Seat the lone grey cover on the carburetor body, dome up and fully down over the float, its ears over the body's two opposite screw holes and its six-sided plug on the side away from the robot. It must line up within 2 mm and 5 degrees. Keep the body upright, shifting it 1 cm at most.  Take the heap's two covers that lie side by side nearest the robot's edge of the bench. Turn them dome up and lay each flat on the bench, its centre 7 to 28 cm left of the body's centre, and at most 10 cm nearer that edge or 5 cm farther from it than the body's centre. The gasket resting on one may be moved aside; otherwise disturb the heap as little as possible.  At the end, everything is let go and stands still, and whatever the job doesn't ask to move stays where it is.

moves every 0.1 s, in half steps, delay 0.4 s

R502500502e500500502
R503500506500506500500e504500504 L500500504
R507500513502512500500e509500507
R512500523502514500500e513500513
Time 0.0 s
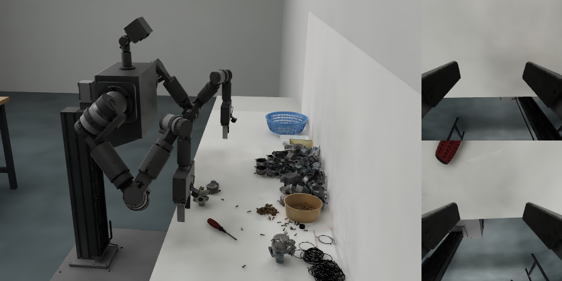C520 R479692590498600499486499401086e442664568 L521692794499600499489499401086e480662818

R515500531504518500500e518500516
R518498538506524499500e518500520
R523498544506528499500e523500526
R525498550506528501500e525500530
R526496558508532501500e527498531
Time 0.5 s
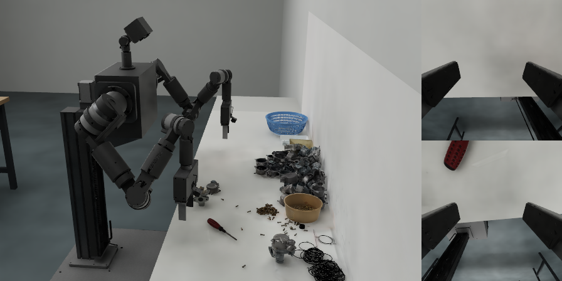C520 R481692595498600502477502403086e444664570 L521692794499600499489499401086e480662818

R527492562508534501500e528498533
R525490564508534503500e530496537
R525490568508536503500e528494539
R524488572509538505500e528494541
R522486574509538507500e528492541
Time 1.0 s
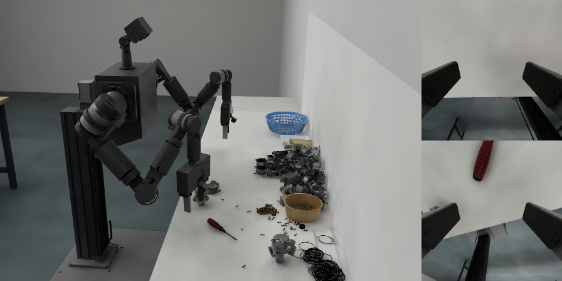C520 R488691609499599510450509414086e450664578 L521692794499600499489499401086e480662818

R520484574509538505500e527490543
R518484573507536507500e525490544
R516484573507536509500e525486544
R513482571507536507500e520486542
R509482567505534508500e518486540
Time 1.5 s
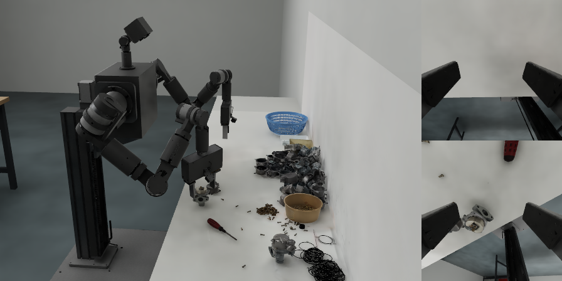C520 R495688629500598520421512439086e458662589 L521692794499600499489499401086e480662818

R507482566505530510500e518486540
R506482562505528508500e516486537
R504482556505528508500e513486533
R501484548503524508500e511488531
R498486542501522506500e509488527
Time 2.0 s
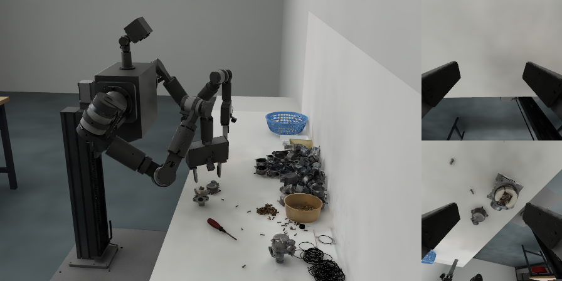C520 R498683649500596527405508471086e463659601 L521692794499600499489499401086e480662818

R498488536501518506500e506490521
R499492526500514504500e506492517
R500494518500510502500e503496512
R499498508500506502500e503496506
Re500498500
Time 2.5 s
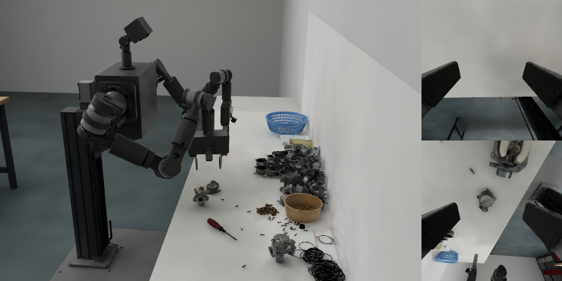C520 R499679663500595531400502495086e466656610 L521692794499600499489499401086e480662818

hold
R500500496
R500500496
hold
R502512504
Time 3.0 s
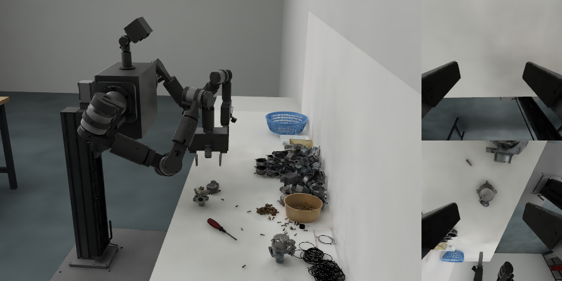C520 R499678667500595532400500501086e467655612 L521692794499600499489499401086e480662818

R503522508
R503524510
R503524510e500500482
R503526510e502498478
R505526508
R505518506
R503518508
R503522510
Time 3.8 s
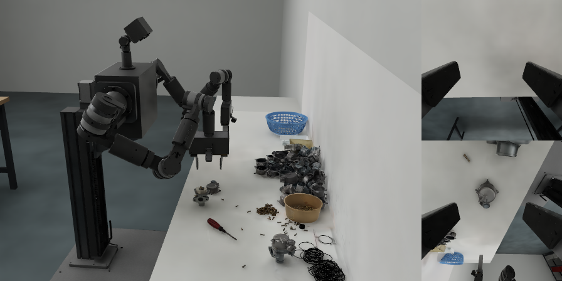C520 R500683670501595532400500501086e466656611 L521692794499600499489499401086e480662818

R503524510e501500488
R505526510e501498486
R505526510
R503524510
R503518506
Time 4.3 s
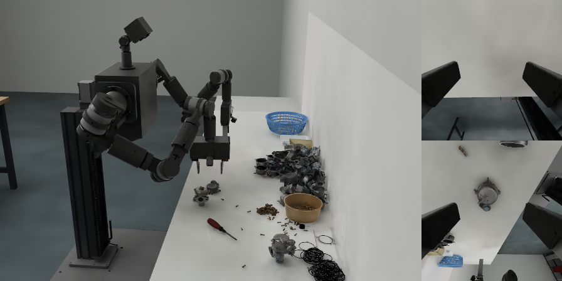C520 R501689672500595532400500501086e465658610 L521692794499600499489499401086e480662818

R503520508500500500492
R503524510500500500492e501498492
R503522510e503496490
R503520506
R503518506
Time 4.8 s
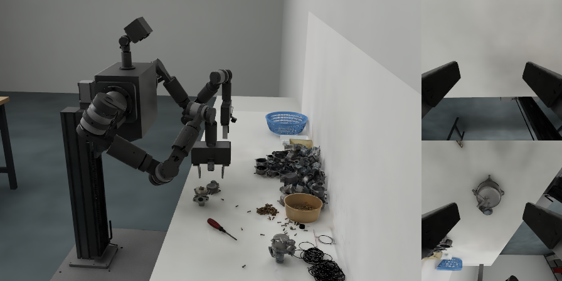C520 R502695675500595532400500502084e464658608 L521692794499600499489499401086e480662818

R503518508
R503516508
R503514506
R502512504e505494491
R500510502500500500489e505494489
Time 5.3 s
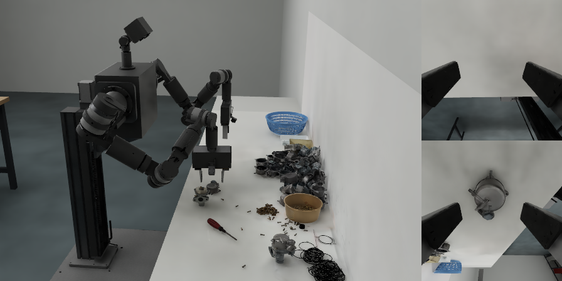C520 R503701677500595532400500502080e464659608 L521692794499600499489499401086e480662818

R500510500500500500489
R500510498
R500510498
R500508500
R500506500
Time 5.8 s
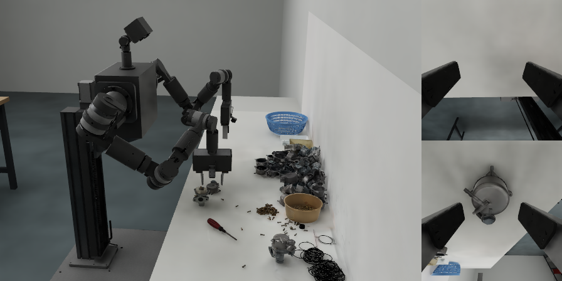C520 R503704679500595532400500501072e464659607 L521692794499600499489499401086e480662818

R500508498
R500506500e505494491
R500506500e507492491
R502504498
R500504500
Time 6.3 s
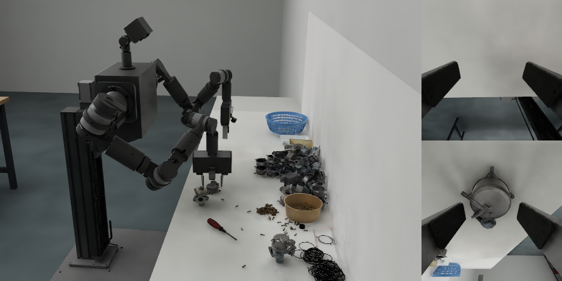C520 R503707679500595532400500502070e463659607 L521692794499600499489499401086e480662818

R500504500
R500504500
R500506500
R500504500
R500504500
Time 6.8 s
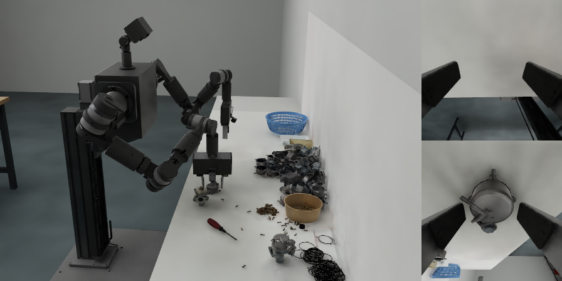C520 R503708679501595532400500501070e463659606 L521692794499600499489499401086e480662818

R500504498
R500504498
R500506500
hold
Re505492493
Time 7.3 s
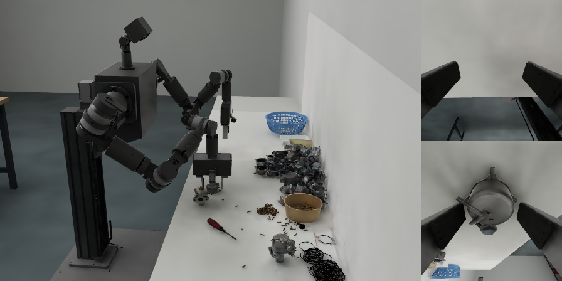C520 R503709679500595532400500502070e463659605 L521692794499600499489499401086e480662818

Re505492493
hold
hold
hold
R500500498500500500460
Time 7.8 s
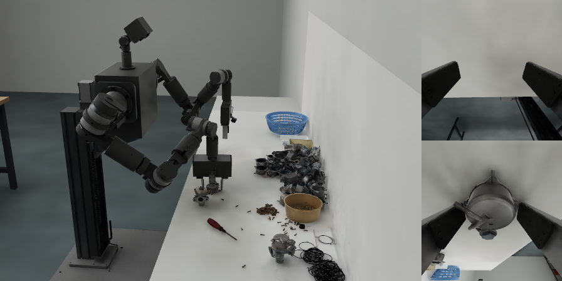C520 R503711678501595531400500501070e463659605 L521692794499600499489499401086e480662818

R500500500500500500460
R500500500500500500460
R500500500500500500460
R500498500500500500460
R500492500
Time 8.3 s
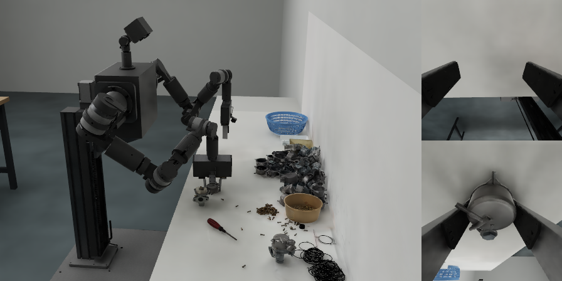C520 R503711678501595531400500501054e463659604 L521692794499600499489499401086e480662818

R500486500
R500478500
R502472500
R500464496500514500490
R497456492500530500490
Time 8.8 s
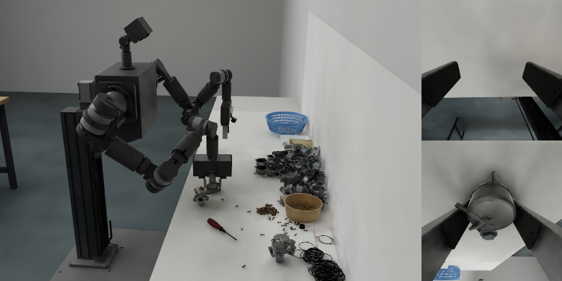C520 R504710678501595531400500502054e464659604 L521692794499600499489499401086e480662818

R496456482500534500490
R496458476500532500490
R491466467500532500490
R488470459500534500490
R487472455498534500490
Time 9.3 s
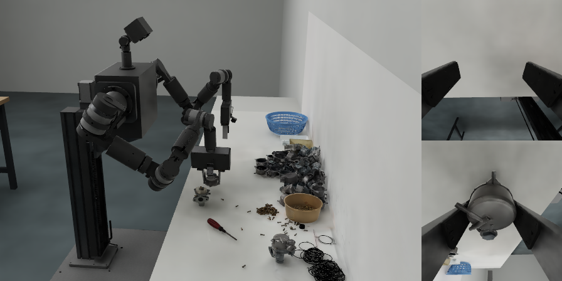C520 R503700677504595531401499516054e465657604 L521692794499600499489499401086e480662818

R487472455498534498490
R487472455500534498490
R487474457500532500490
R487472457500532500490
R487472455500534500490e493512509
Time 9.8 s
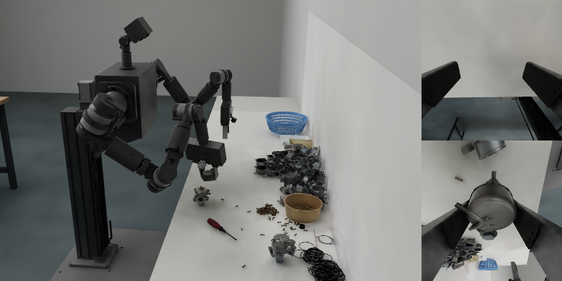C520 R500691667514595528412499547054e463659601 L521692794499600499489499401086e480662818

R487472455500534500490e493510513
R485472457500534500490
R492484477500518500490
R499496494
hold
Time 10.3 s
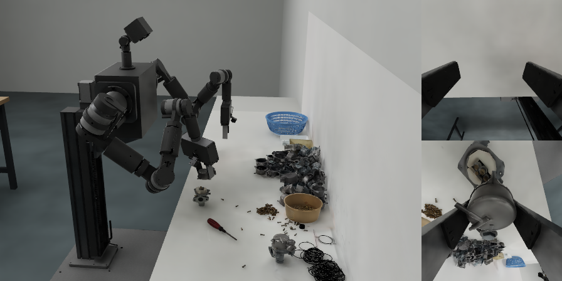C520 R497683654522595521432500574054e461661599 L521692794499600499489499401086e480662818

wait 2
R500508496
R499516492
R499516492
R499514492
R499514494
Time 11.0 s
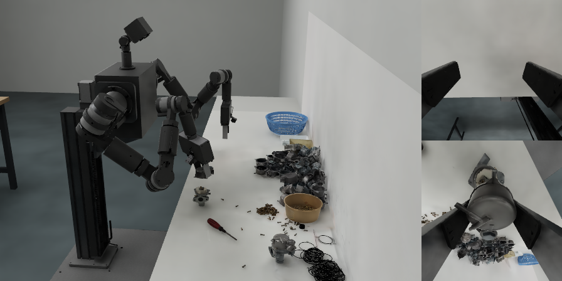C520 R495681650524595519441499581054e461662600 L521692794499600499489499401086e480662818

R499512494
R499510494
R497510494
R498506498
R500506500
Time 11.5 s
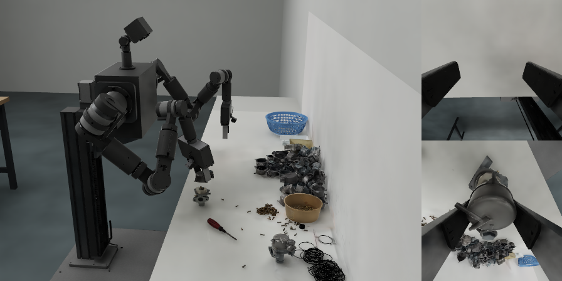C520 R495684649524595519441499581054e458664597 L521692794499600499489499401086e480662818

R500506500
R500506498
R500508498
R500506500
R500506500
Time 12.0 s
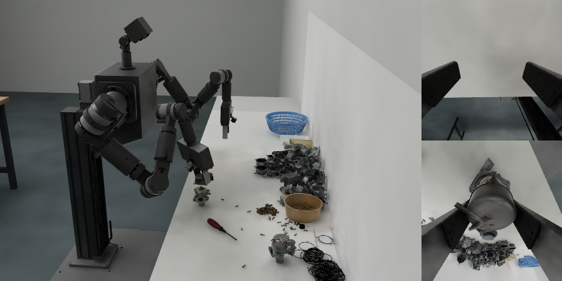C520 R495686648524595519441499581054e456665596 L521692794499600499489499401086e480662818

R500506500
R500504498
R500504500e493508511
R500504500e491510513
R500504500
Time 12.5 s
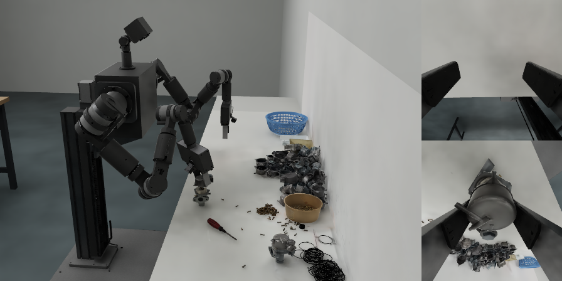C520 R494688648524595519441499581054e455666595 L521692794499600499489499401086e480662818

R500506500
R500506500
R500504498
R500504498
R500504500
